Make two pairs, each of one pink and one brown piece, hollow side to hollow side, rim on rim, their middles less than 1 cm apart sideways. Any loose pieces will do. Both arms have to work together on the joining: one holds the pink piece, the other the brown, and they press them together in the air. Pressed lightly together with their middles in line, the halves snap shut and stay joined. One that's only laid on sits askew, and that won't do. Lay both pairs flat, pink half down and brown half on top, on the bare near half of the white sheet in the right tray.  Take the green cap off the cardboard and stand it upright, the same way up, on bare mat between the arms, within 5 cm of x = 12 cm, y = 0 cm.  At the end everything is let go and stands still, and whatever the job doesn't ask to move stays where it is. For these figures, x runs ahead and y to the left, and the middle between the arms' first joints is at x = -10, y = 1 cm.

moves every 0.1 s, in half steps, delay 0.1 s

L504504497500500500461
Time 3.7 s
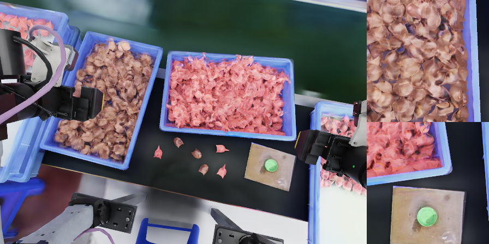C575 R573615275510587548599498483093 L449614297516586548597494478093

L507508495498500500461
L516522489496498501479
L525528483
L534536475498498502500
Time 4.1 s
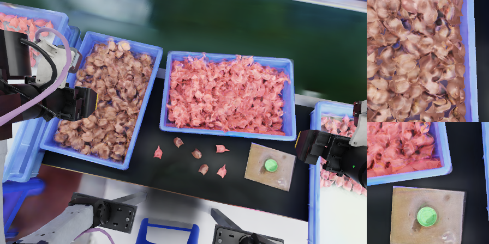C575 R573615275510587548599498483093 L450617296517588544597493478054

L533534471502496502500
L534532473504494501500
L532534476504492501500
L533536480504492501500
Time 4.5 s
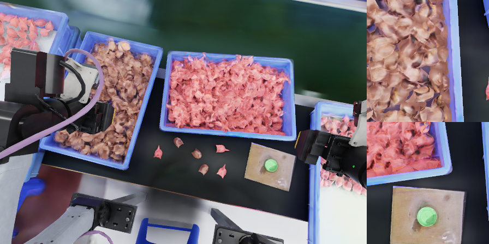C575 R573615275510587548599498483093 L457625291517590539597492476053

L533536480504492501500
L533536480504490501500
L533536480504490501500
L531538482504490501500
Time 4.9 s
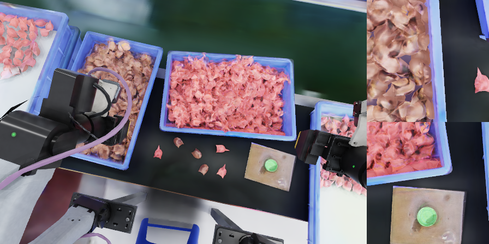C575 R573615275510587548599498483093 L464634285516592536597492475053

L531540482504490499500
L530542484504490499500
L530542484506490499500
L528542487506490499500
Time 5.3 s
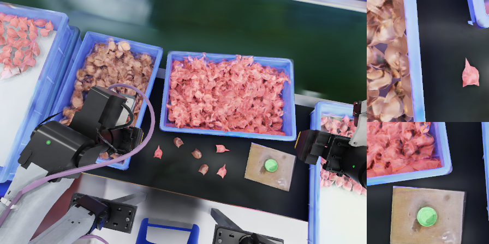C575 R573615275510587548599498483093 L470643281515593532597493475053

L528544487506490499500
L526546489506490501500
L527548491506490501500
L525550493506490499500
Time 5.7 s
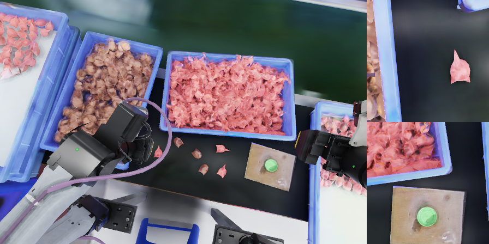C575 R573615275510587548599498483093 L475652276514594530597493476053

L524554496506490499500
L524558496506490501500
L526560495504490501500
L519538503504490501500
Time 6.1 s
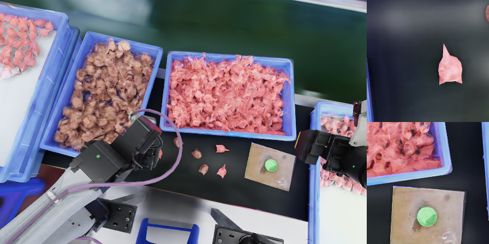C575 R573615275510587548599498483093 L479662273513595529597493477053

L517534505506490501500
L515532505506492501500
L514538499504494501500
L506528501505494503500
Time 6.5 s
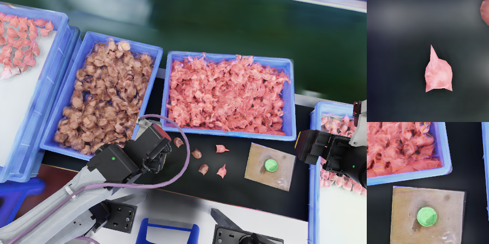C575 R573615275510587548599498483093 L482668272513595529597493478053

L507522503506494501500
L507518505506494501500
L504522501505494503500
L502520502503496506500
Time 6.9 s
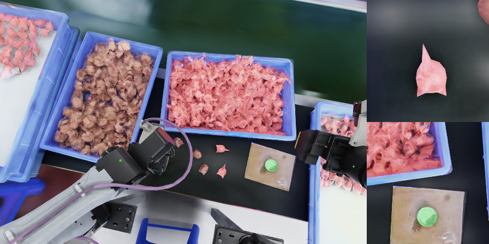C575 R573615275510587548599498483093 L484672271513595530598493479053

L502520502503496506500
L498514502503496504500
L498514500503496504500
L498514500503496504500
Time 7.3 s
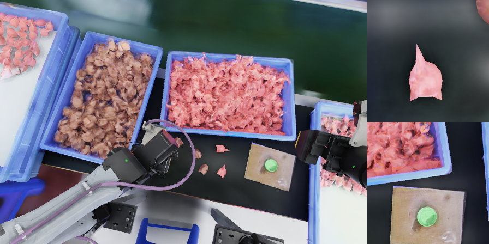C575 R573615275510587548599498483093 L485675271513595529598493480053

L498512500503496504500
L496510501503496506500
L494506501503496506500
L494506503503498506500
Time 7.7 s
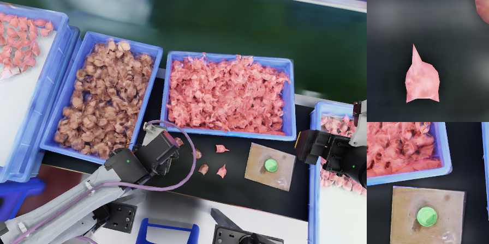C575 R573615275510587548599498483093 L486676270513595529598493481053

L492504503503498506500
L492504503503498506500
L492504501
L494504501
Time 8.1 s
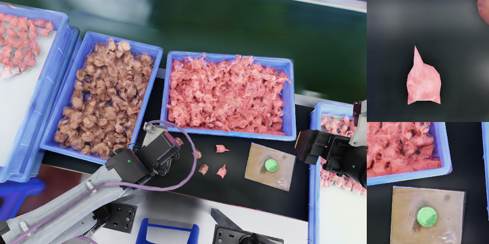C575 R573615275510587548599498483093 L486676271512595530598494481053

L496502499
hold
hold
hold
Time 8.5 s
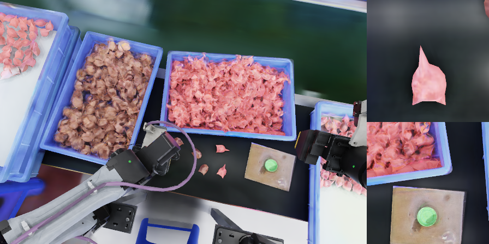C575 R573615275510587548599498483093 L485677271510595531598495481053

hold
L500510500
L498520498500502500500
L498536502500504500500
L501542506502506498500
L506534511502506498500
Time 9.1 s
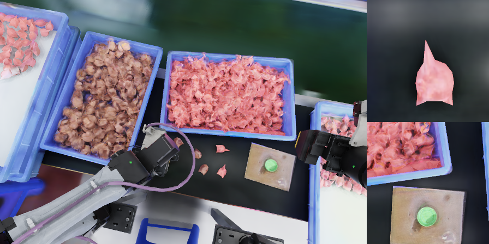C575 R573615275510587548599498483093 L484681270509595530598496481053

L511526514503508495500
L513520518503506493500
L511520516503506495500
L508518513501506496500
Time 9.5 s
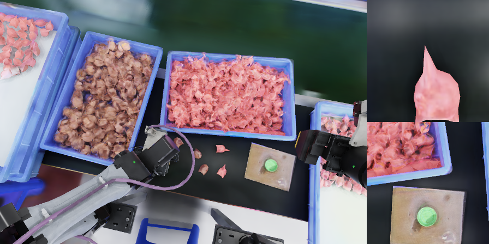C575 R573615275510587548599498483093 L484686270510595530598497480053

L508516513501506496500
L508510511501504496500
L508512509
L508514509
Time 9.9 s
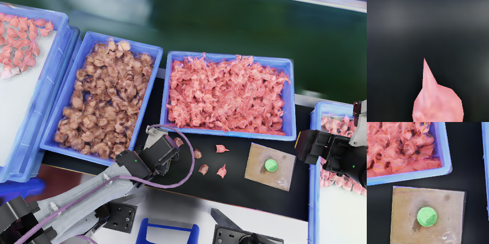C575 R573615275510587548599498483093 L485688271510595531598496479053

L505514507
L503508506
L503506504
L500504502496504501495
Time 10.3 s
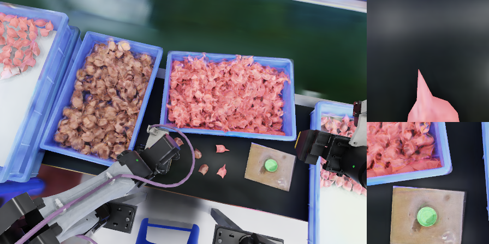C575 R573615275510587548599498483093 L485689272511594532598495479053

L498504502496504501495
L498504500496504501494
L498504500496504501494
L498504498496502501494
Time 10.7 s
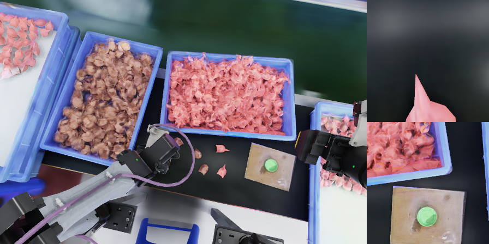C575 R573615275510587548599498483093 L486689273512594532597495478046

L495504497496502503494
L495504497496502503494
L495504497496502503494
L495504497496500503494
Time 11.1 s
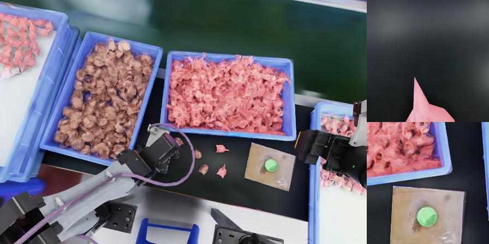C575 R573615275510587548599498483093 L486689273513594532597494477037

L495504495496500503494
L495504495496500503494
L497504494496500503494
L497504494496500503494
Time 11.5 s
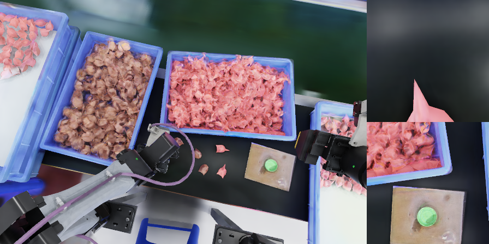C575 R573615275510587548599498483093 L486689273513594532597494477029

L495504495496500503494
L495504495496500501494
L497504494498500500494
L497504496498500500495
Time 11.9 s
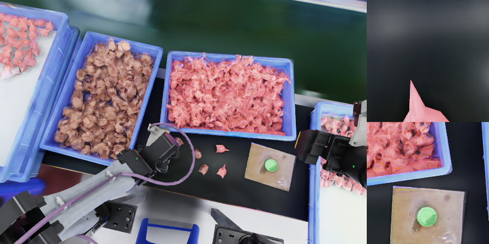C575 R573615275510587548599498483093 L486689273513594532597494477024

L497504494496500501495
L495504493496500503507
L495504493
L497504494
L497504494
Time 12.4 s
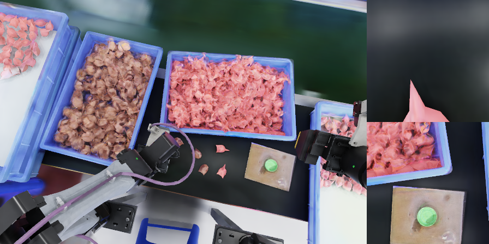C575 R573615275510587548599498483093 L486689273513594532597494477024

L497504496
L497504496
L497502496
L497504494
R494506501500496500460 L497496496
R490510500498492498460 L497490494
R474526501496486499472 L497472496
R462538501496480499492 L497456496
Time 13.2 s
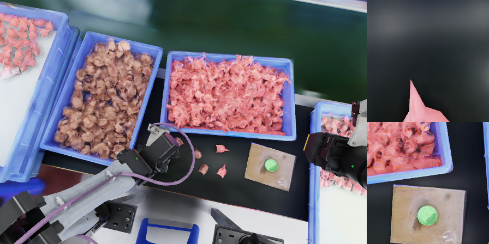C575 R572616275509588546599498484053 L486689273513594532597495477024

R451546501496476499495 L500440498
R451544501499476496500 L505426505
R450540503503474495500 L508420509503496483500
R450542505503474495500 L504420509503490473500
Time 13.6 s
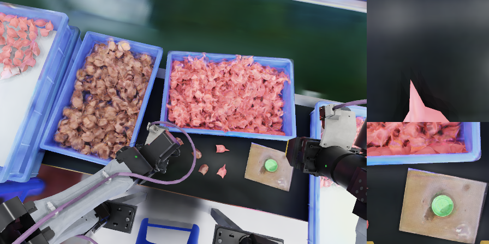C575 R564625275502591541600499496047 L485685273510595530597496478024

R452542507503474495500 L503422508499484462500
R453542509503474495500 L509422506499482453500
R452542507501474496500 L514422508498480447500
R452542507503474495500 L518424507498478443500
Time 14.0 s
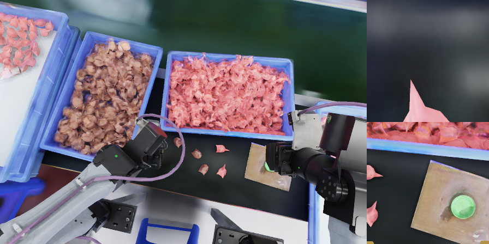C575 R554634274497592538600500509047 L483675275521593531597482487024

R452542507503474495500 L518426507495478442500
R452544505503474495500 L517428505495478440500
R452544507503474495500 L517428505495478440500
R452544507503474495500 L517426505497480440500
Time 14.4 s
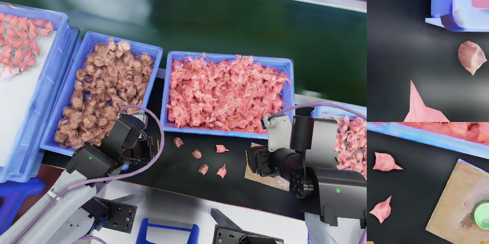C575 R545643273492593535597500523047 L481665279538586534591459501024

R455544508503474495500 L520426507499480439500
R455544508503474495500 L520428507499480437500
R455548508503474495500 L520426510501482437500
R453552509501474496500 L521418516502482435500
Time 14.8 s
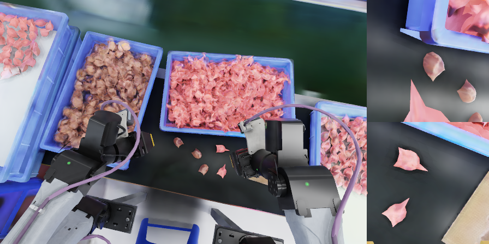C575 R536651272487594532593500536047 L478657282552576537578439516024

R453556509499474496500 L524412520506482434500
R453558511499474496500 L524410520508482433500
R451558509499474496500 L524412518508484433500
R451558509502474498500 L520412519508484433500
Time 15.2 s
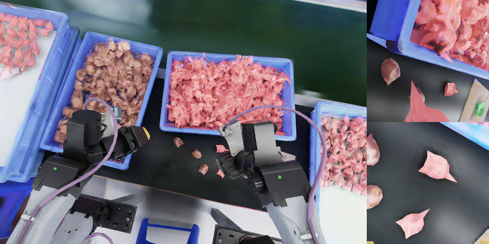C575 R528660272484595528587500548047 L476650285565563544556422528024

R449558509502474498500 L521420514509486439500
R451558509502474498500 L520428510510490445500
R451554509502476498500 L520436507513496459500
R455550508502478498500 L518442507515500471500
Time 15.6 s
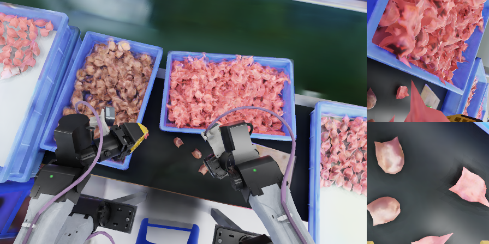C575 R520669271481595524580501559047 L475645287572548549533413537024

R465540507502482500500 L515446505517504481500
R473534507502484500500 L513452504517504485500
R476530504502486500500 L513456502518504488500
R478528502500488498500 L511458502518504488500
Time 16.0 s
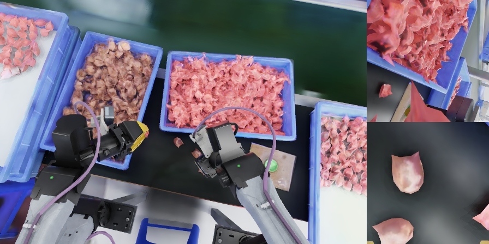C575 R515675272480595523575500566047 L475643287574544550527411538024

R479526498500488498500 L509464502517504491500
R483524497500490498500 L506478501511504494500
R489520496500492498500 L504490501506502497500
R489522496498490498500
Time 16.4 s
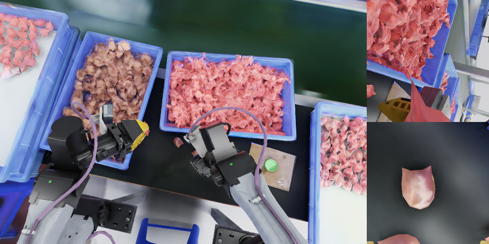C575 R511677272479595523572500569047 L476638287577537552523408531024

R489522496498488498500
R489522494498488498500
R493518493498490498500
R494514491498492498500
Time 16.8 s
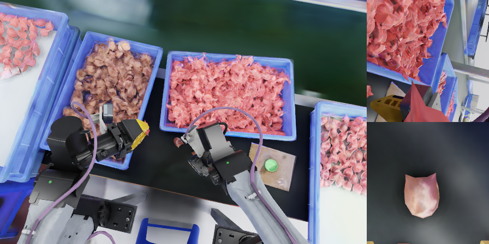C575 R510679273479595522570499571047 L476638287577536552523407530024

R496512491496494499500
R498512490496496499500
R498512490
R498510490
R499510492
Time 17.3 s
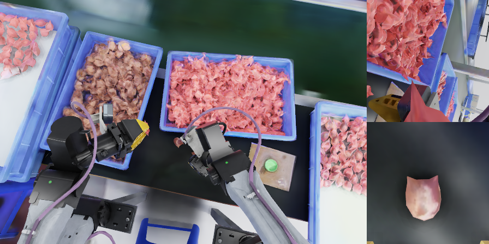C575 R510680272479595522569499572047 L476638287577536552523407530024

R499506494
R499504496
hold
hold
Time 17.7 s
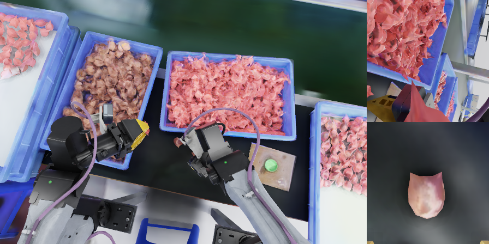C575 R510681272479596521569499573047 L476638287577536552523407530024

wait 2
R496508501
R494518503500504502500
R491534508500506502500
R490540512502508502500
R489532516502510502500
R489524518504510501500
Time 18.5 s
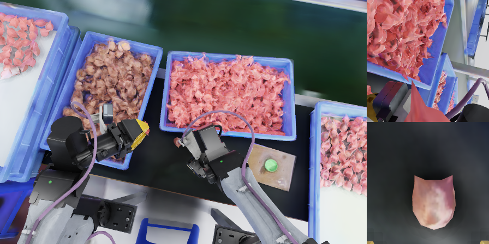C575 R509687271479596518568501573047 L476638287577536552523407530024

R491518520507512503500
R495518517504512501500
R499518514504510499500
R499516516504510499500
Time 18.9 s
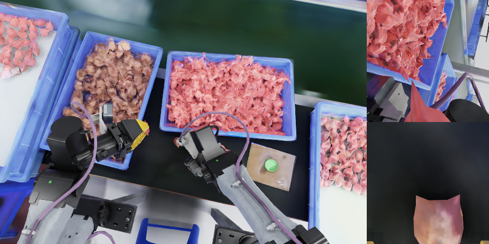C575 R507690272479596519569501572047 L476638287577536552523407530024

R501510514504510499500
R503510514504510499500
R502512512504508499500
R502514510502508498500
